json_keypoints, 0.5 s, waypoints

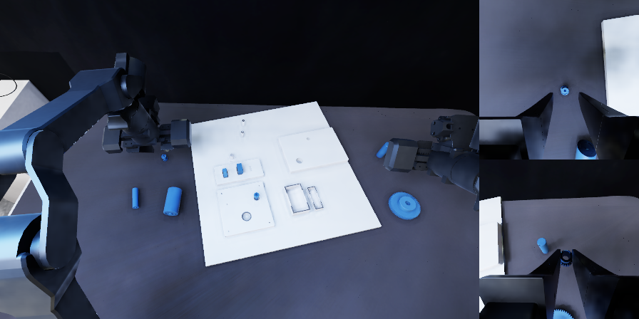R 430 -286 85, 74 -6 -67, -8 -100 0, 12. L 444 305 51, 20 3 -98, 12 -99 0, 32. Camera 118 70 538, 52 6 -85, 5 -100 -4
{"right": {"points": [341.7, -278.3, 165.8, 431.8, -269.8, 85.5, 429.1, -301.3, 85.3]}, "left": {"points": [419.2, 301.9, 168.6, 446.6, 279.1, 51.0, 440.5, 331.2, 51.2]}}

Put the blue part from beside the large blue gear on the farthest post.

{"right": {"points": [450.5, -151.7, 176.5, 534.8, -120.7, 95.9, 540.0, -146.0, 95.8]}}
